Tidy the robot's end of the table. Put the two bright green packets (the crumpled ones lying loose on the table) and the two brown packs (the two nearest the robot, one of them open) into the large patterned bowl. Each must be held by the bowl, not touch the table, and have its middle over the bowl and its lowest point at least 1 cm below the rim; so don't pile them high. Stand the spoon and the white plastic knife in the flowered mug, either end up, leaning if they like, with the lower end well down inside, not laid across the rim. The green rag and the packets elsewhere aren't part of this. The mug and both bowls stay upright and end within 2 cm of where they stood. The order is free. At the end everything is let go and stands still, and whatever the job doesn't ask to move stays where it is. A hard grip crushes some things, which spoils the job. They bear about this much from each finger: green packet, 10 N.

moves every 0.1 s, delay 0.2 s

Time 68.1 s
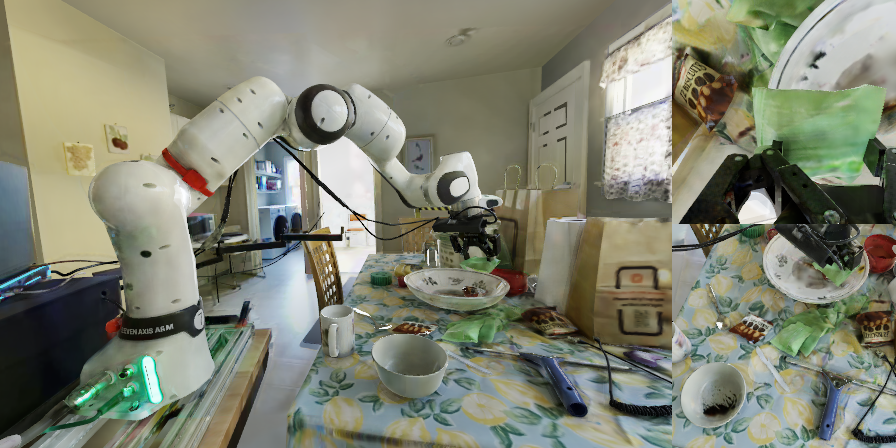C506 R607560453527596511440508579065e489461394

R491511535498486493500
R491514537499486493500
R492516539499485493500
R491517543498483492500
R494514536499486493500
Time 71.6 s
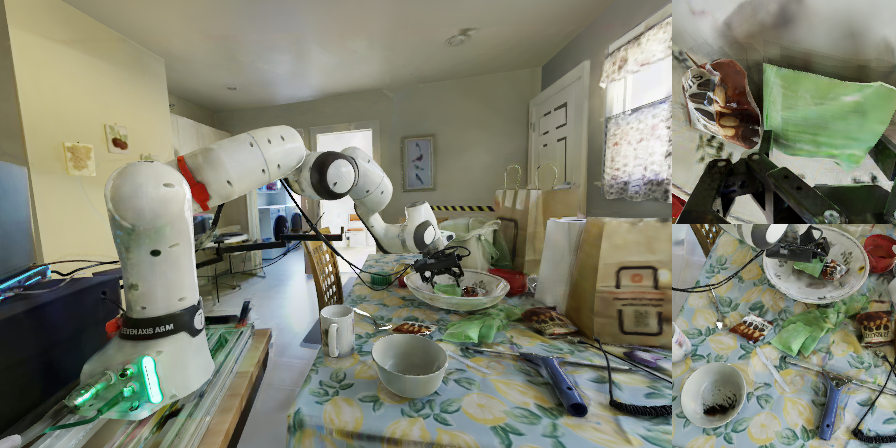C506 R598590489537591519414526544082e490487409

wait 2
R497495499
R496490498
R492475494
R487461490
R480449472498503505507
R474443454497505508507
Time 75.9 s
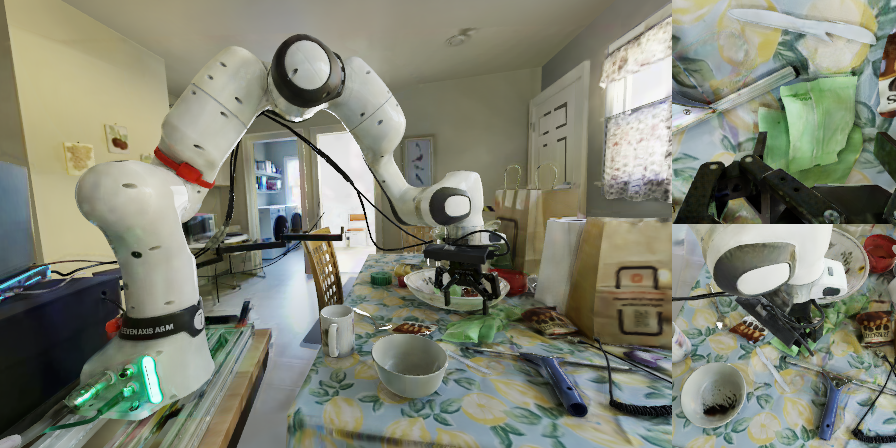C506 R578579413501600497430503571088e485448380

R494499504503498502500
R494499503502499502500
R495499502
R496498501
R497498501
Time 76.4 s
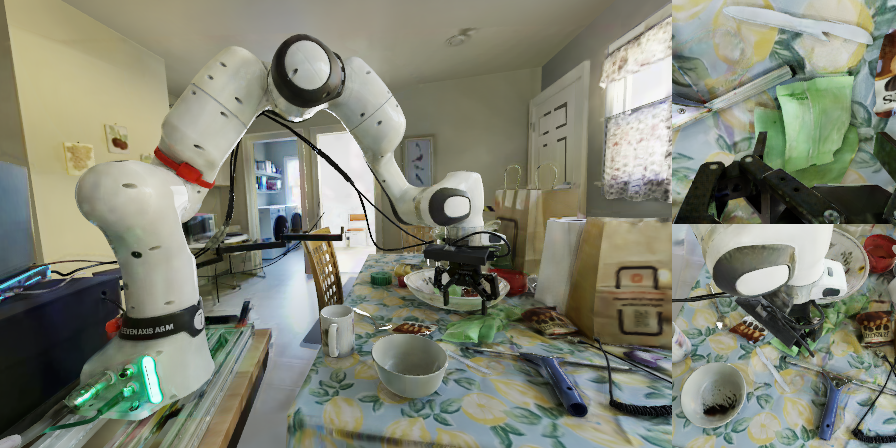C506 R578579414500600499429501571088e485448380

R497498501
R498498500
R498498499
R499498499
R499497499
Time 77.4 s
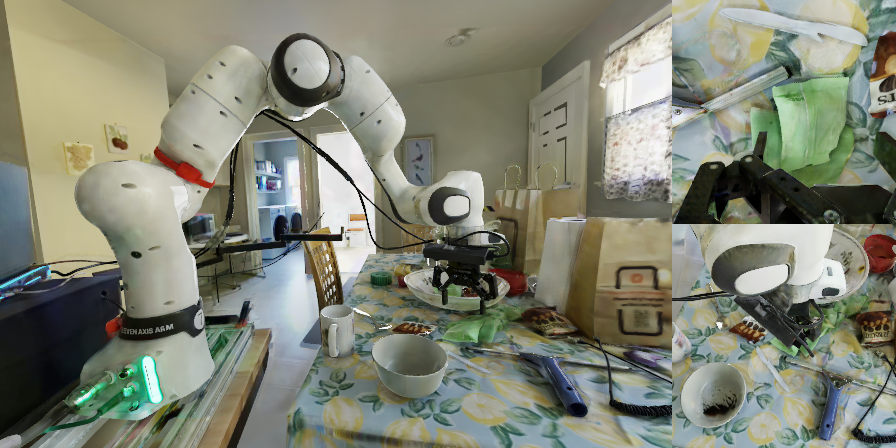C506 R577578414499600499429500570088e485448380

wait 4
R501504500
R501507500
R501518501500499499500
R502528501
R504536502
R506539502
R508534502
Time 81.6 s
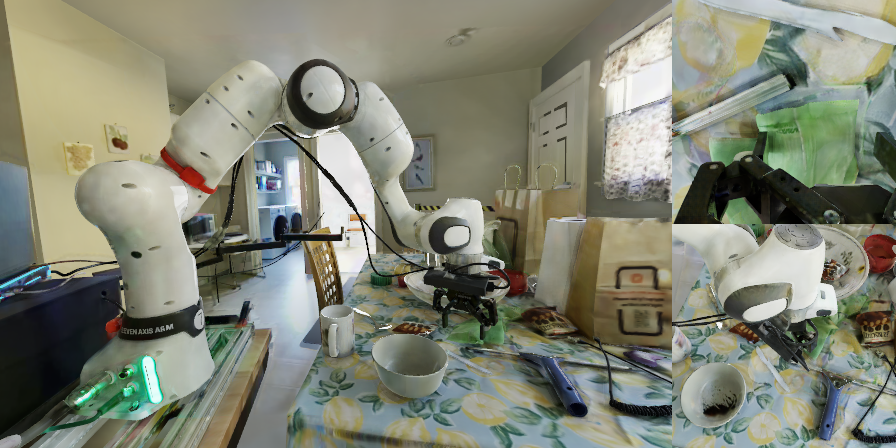C506 R577595414500600501428499570088e491457381

R505490499
R506490499
R505491498
R503492498
R500492498
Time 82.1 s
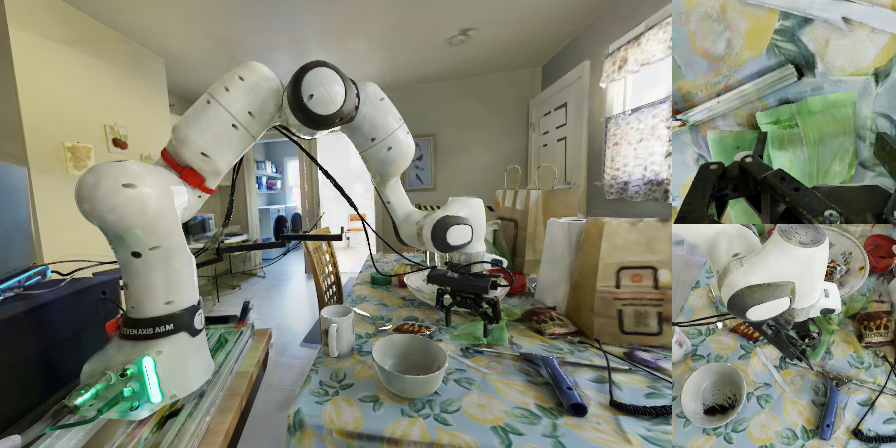C506 R580594415501600501428500569088e491457381

R498493499
R497492499
R496492499
R496492499
R496492499
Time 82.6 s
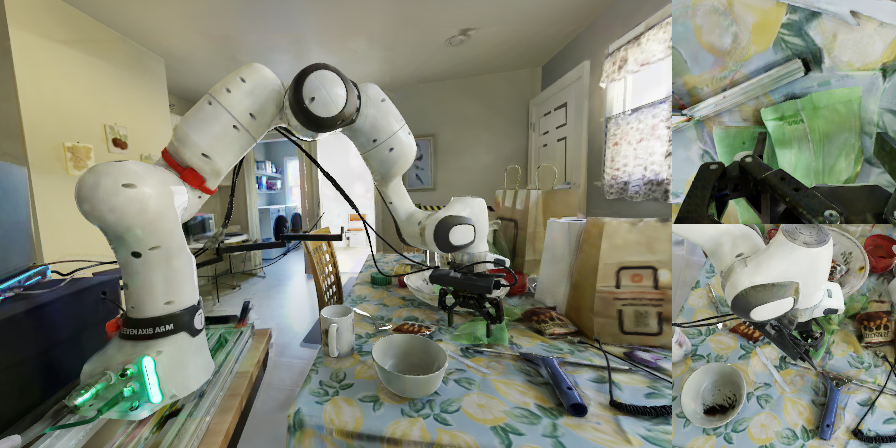C506 R581594414501600501428500569088e491458381

R497493500
R497494500
R496495501
R497496501
R496497501
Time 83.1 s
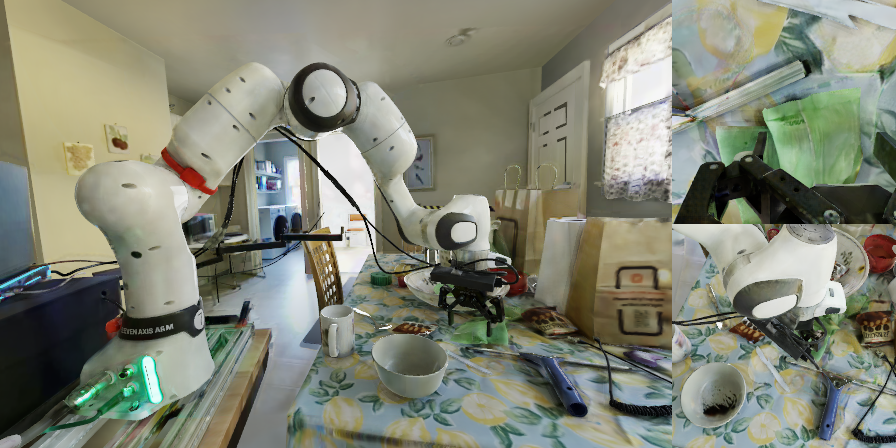C506 R581592414499600500428500569088e491458381

R496499501
R496500500
R497500500
R498500500
hold
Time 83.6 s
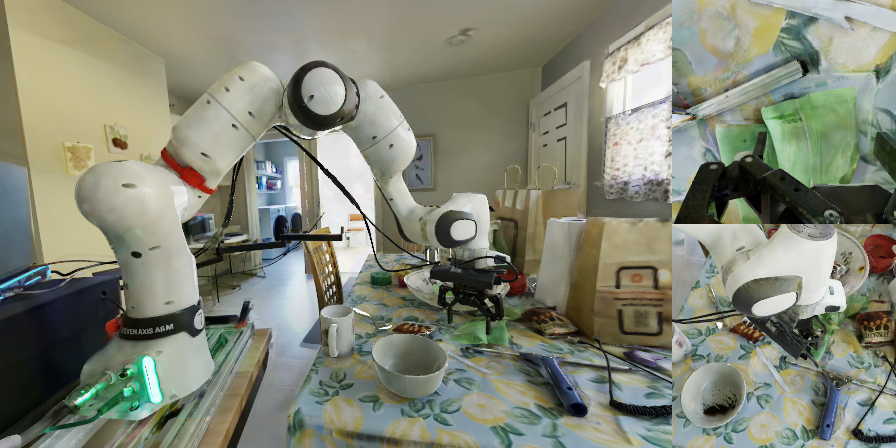C506 R580592414499600500428500569088e491457381

hold
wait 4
R502501501500499499500
R503501500500497499500
R504501500500495499500
R505502499500493499500
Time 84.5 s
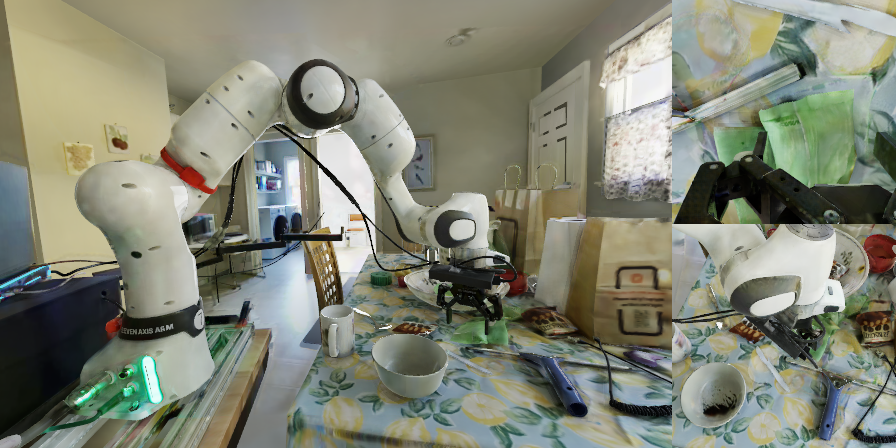C506 R580591414499600500427499569088e491457381

R506502499500492499500
R506505499500494499500
R506507499500495499500
R506510499500497499500
R506513499
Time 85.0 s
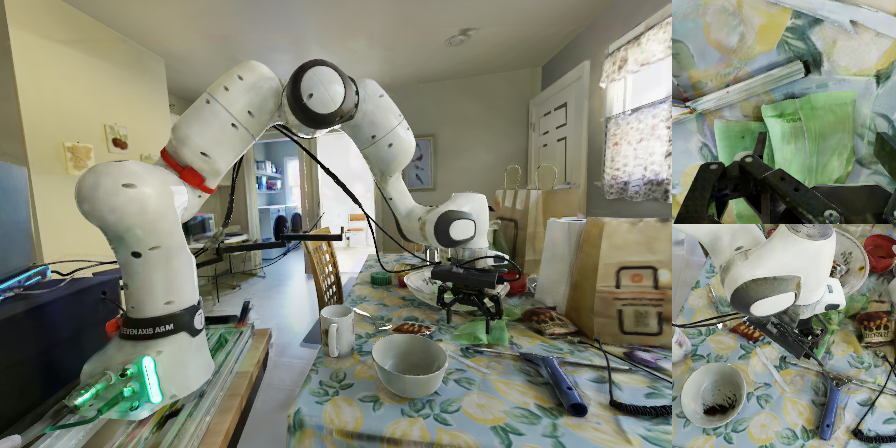C506 R580591414499600500423500564088e491457381

R506514499
R506515499
R506515499
R507513498
R507511498
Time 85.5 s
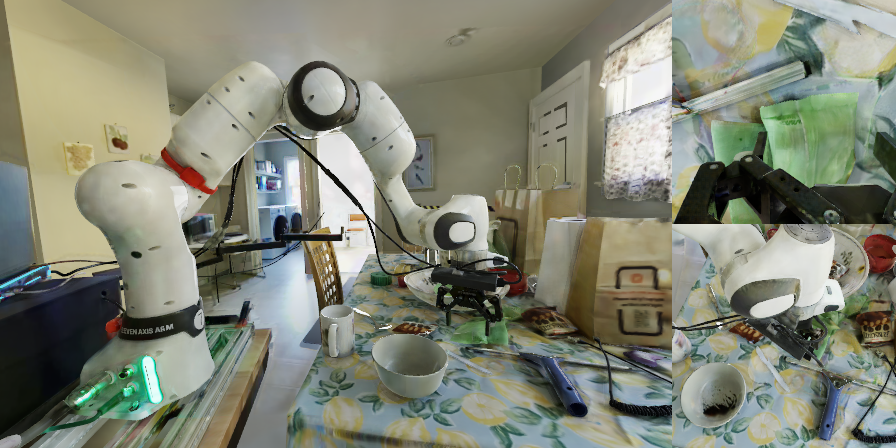C506 R580593414499600500423499563088e491458381

R507510498
R507509498
R507509498
R507509498
R507508498
R507506499
R506503501
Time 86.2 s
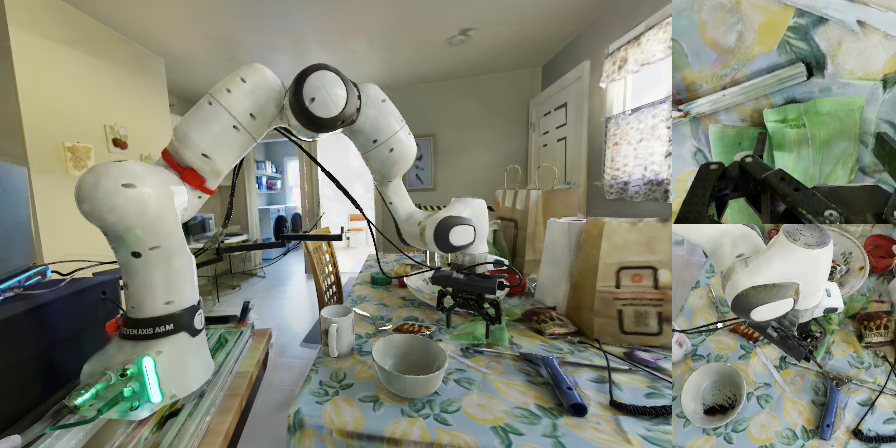C506 R580595414500600500422500563088e492459381

R504500502
R502498502
R500498501
R498498500
R497499499
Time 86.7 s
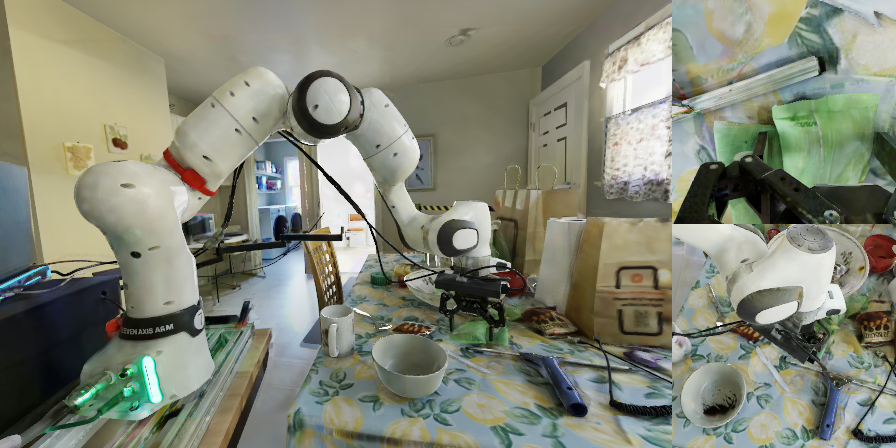C506 R582596414501600500422500562088e493461381

R497499499
R497499498
R497499498
R497499499
R497499499
R497499499
R497499499
R498499499
R498499500
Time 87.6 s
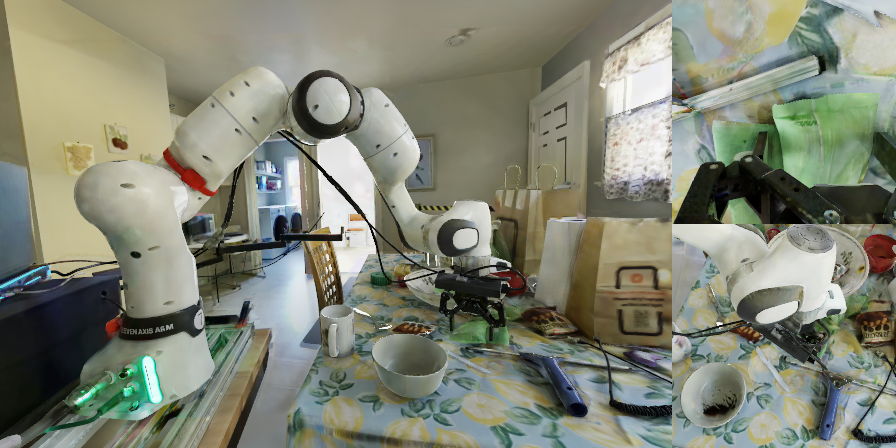C506 R582596414500600500422500562088e493461381

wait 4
R499499501500502500500
R499500503
R499502503
R499504503
R500504502
R501504502
R502503502
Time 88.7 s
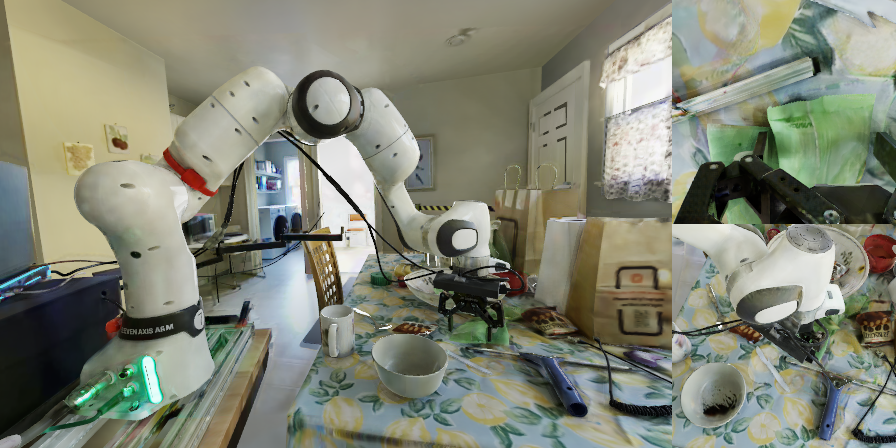C506 R581597414500600500422500563088e493461381

R502503502
R502503502
R502503502
R502503502
R502503501
R502503501
R502503500
R503503500
R503502499
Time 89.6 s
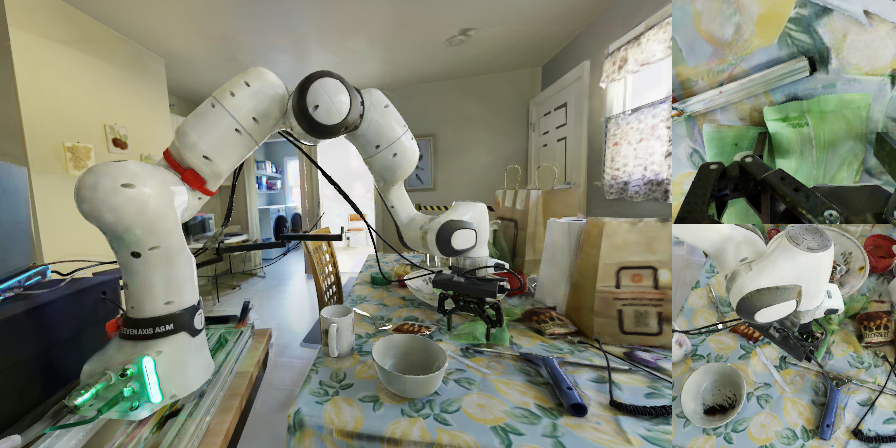C506 R581597415499600500423500563088e493461381

R503502499
R504501500
R504500501
R503500501
R502500501
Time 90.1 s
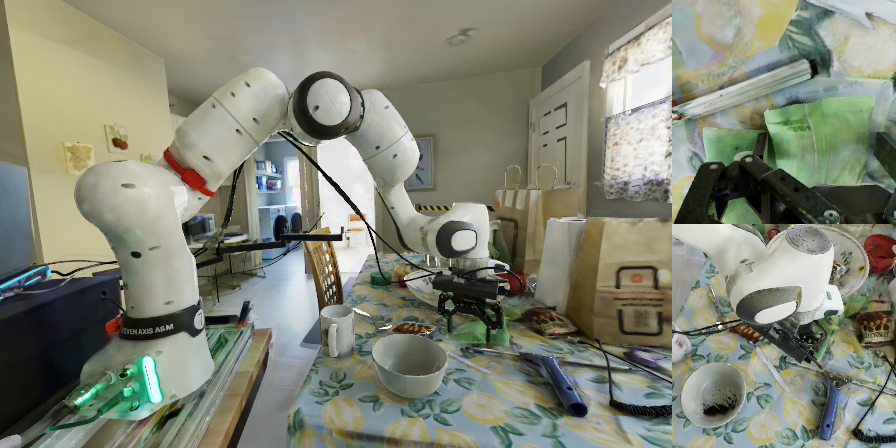C506 R581597414500600500423500564088e493461381

hold
hold
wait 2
R499500500500501500490
R499500500500501500490
R499500500500501500493
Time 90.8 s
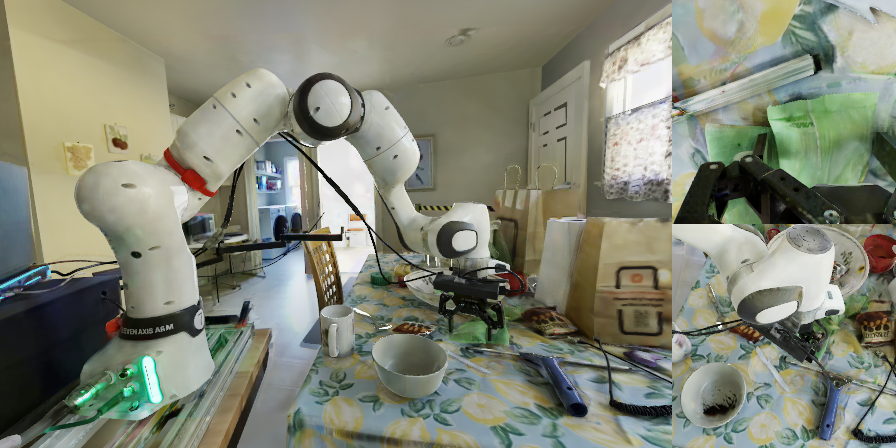C506 R582597415500600500423500564085e493461381

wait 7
R498498500
R497495500
R495490499
R494485499
R493483498
R492481498
R492483498
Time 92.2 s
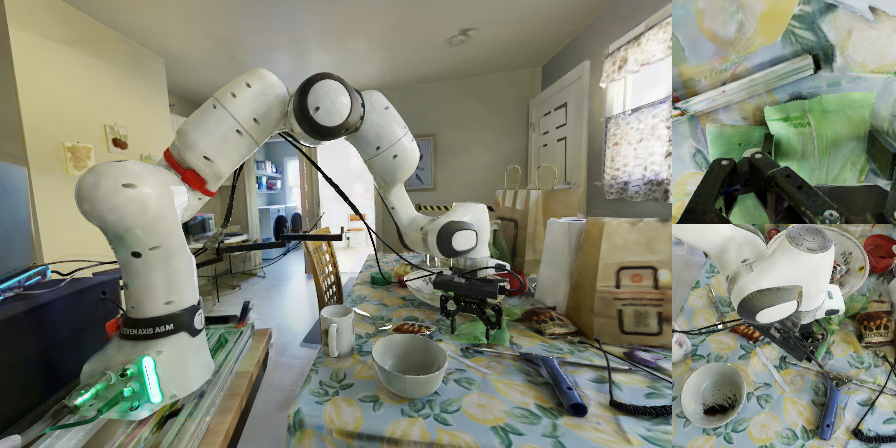C506 R582597415500600500423501564078e493461381

R492486498
R492489498
R493490499
R494491499
R496493499
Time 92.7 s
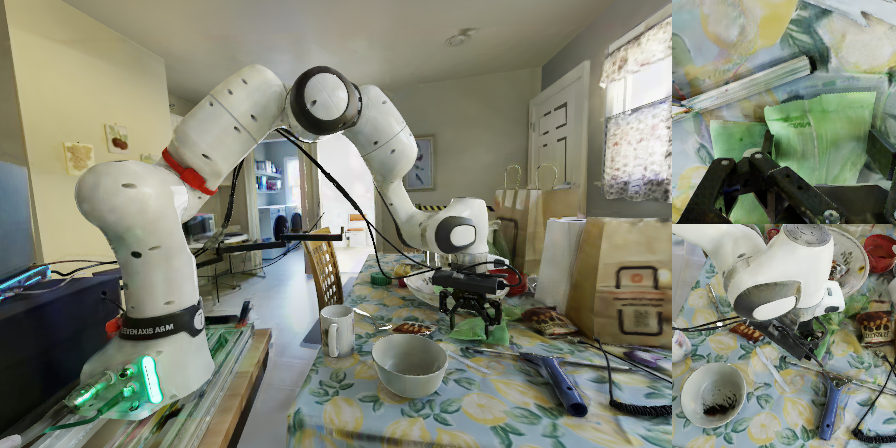C506 R581594414501600499423501564078e492459381

R497496499
hold
hold
hold
hold
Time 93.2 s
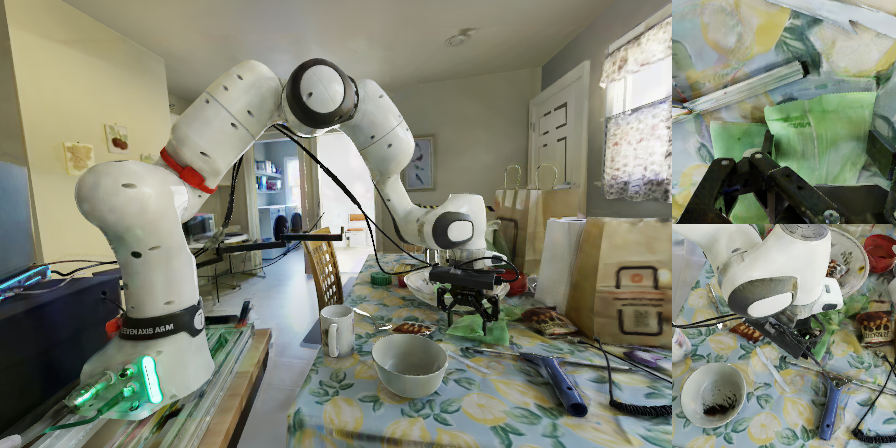C506 R580592414501600500423501564078e490456381

R501501501
R501501501
R501501502
R501501502
R502501502
R502501501
R502501500
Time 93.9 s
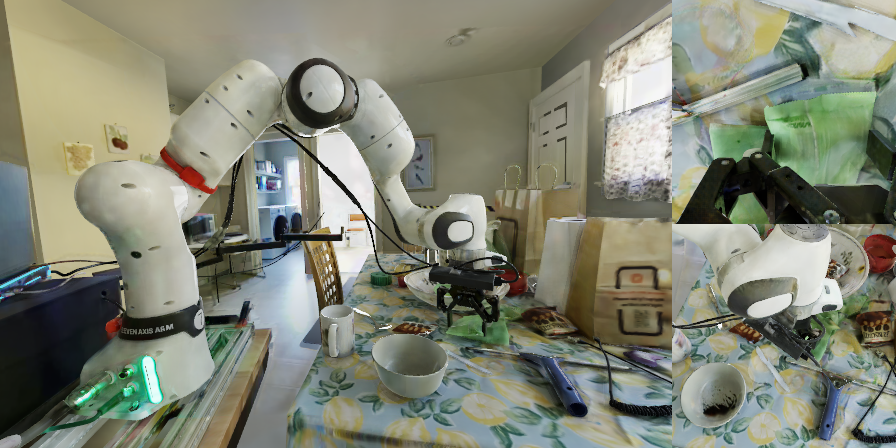C506 R579592414500600500424500564078e490456381

R503501500
R503496501500498500500
R503491502500496500500
R503475502501491499500
R502461502501487498500
R502442504501482496500
R502428505501478495500
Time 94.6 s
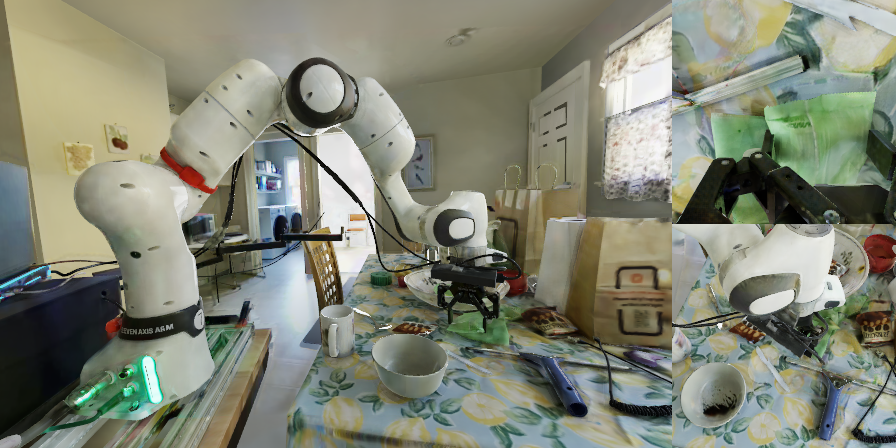C506 R581588416501600501420500560078e489454380

R505430516500474494500
R508439525499472494500
R511461532498475494500
R516481536498478494500
R521494537498480495500
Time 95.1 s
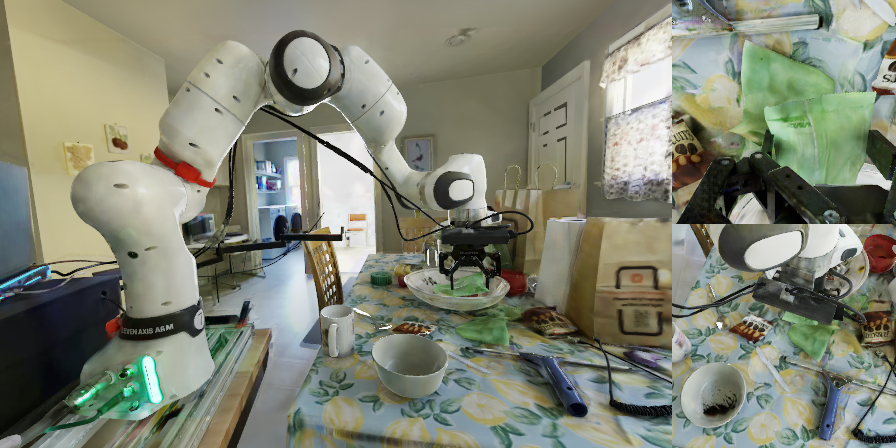C506 R585564424506600505407504535078e485447378

R520502528498485496500
R524508530498486496500
R528512533497486495500
R531513539497484495500
R526512533497487495500
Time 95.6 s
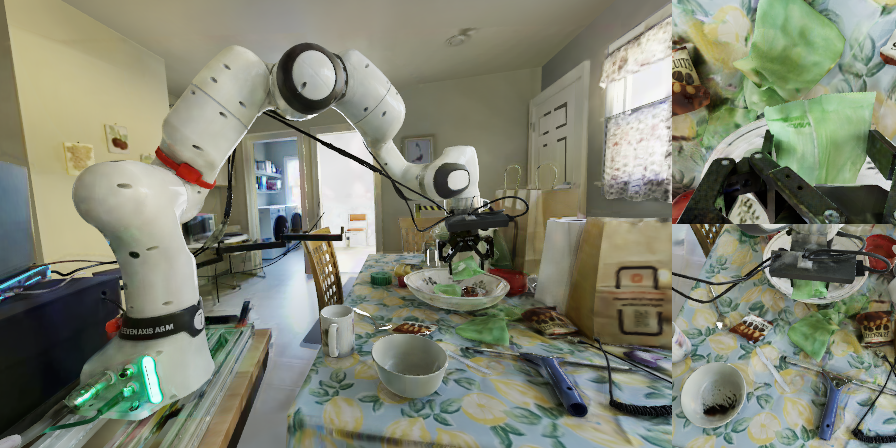C506 R590561436509599507402508517078e486451382

R527518533498487495500
R528523533498486495500
R528525531497485495500
R525531528497487495500
R522535524498490495500
